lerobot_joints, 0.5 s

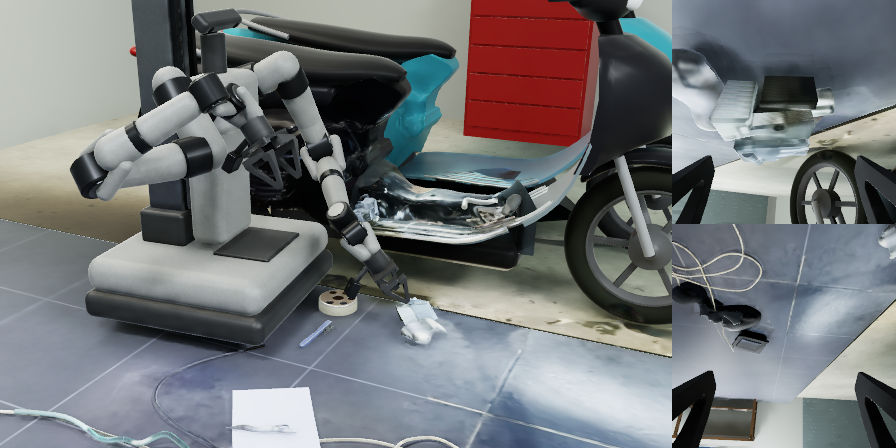R joints 50 77 112 -142 16 -67 -88, 278 -261 474, 58 -5 -81, 3 100 -3, 89. L joints -18 29 -65 -97 -99 14 -73, 442 62 98, 52 25 -81, -52 85 -7, 90. Camera 848 -1605 905, -31 89 -34, 94 33 0
{"right_j1.pos": 50.0, "right_j2.pos": 77.1, "right_j3.pos": 112.0, "right_j4.pos": -142.0, "right_j5.pos": 15.9, "right_j6.pos": -67.4, "right_j7.pos": -87.7, "right_grip.pos": 99, "left_j1.pos": -18.4, "left_j2.pos": 29.3, "left_j3.pos": -64.5, "left_j4.pos": -97.3, "left_j5.pos": -99.3, "left_j6.pos": 14.0, "left_j7.pos": -72.9, "left_grip.pos": 100}

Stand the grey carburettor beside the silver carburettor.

{"right_j1.pos": 50.0, "right_j2.pos": 77.1, "right_j3.pos": 112.0, "right_j4.pos": -142.0, "right_j5.pos": 15.9, "right_j6.pos": -67.4, "right_j7.pos": -87.7, "right_grip.pos": 99, "left_j1.pos": -21.3, "left_j2.pos": 42.2, "left_j3.pos": -61.9, "left_j4.pos": -108.6, "left_j5.pos": -84.6, "left_j6.pos": 10.6, "left_j7.pos": -72.9, "left_grip.pos": 100}
